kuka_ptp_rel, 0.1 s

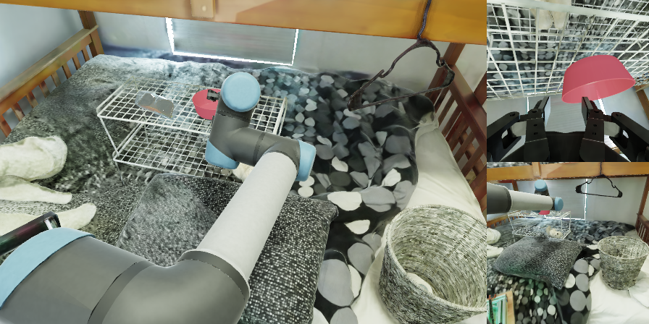R joints -143 -63 75 -150 -66 174, 678 -500 433, 74 -29 -61, 50 84 20, 40. Camera 10 -155 938, 61 -36 -71, -49 -87 1

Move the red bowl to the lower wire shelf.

PTP_REL {A1 0.31, A2 1.46, A3 -1.24, A4 -0.27, A5 -0.27, A6 0.21}
GRIP(39.6)
